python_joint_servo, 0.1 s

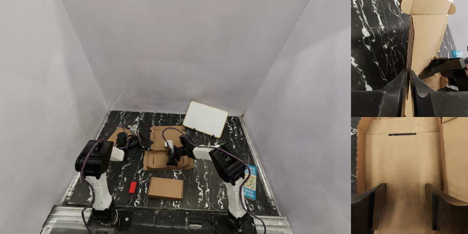R joints 33 122 68 6 -47 -38, 332 46 22, -3 86 -51, 100 3 0, 64. L joints -1 112 41 53 45 -38, 415 163 79, 66 -72 -22, -35 -55 75, 4. Camera -104 6 887, 68 0 -73, 3 -100 3
right.servo_j([0.583, 2.128, 1.191, 0.109, -0.825, -0.668])
right.gripper.move(0.064)
left.servo_j([-0.017, 1.961, 0.721, 0.919, 0.790, -0.661])
left.gripper.move(0.004)

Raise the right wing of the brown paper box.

right.servo_j([0.584, 2.138, 1.188, 0.091, -0.796, -0.673])
left.servo_j([-0.022, 1.950, 0.723, 0.954, 0.804, -0.667])
left.gripper.move(0.001)
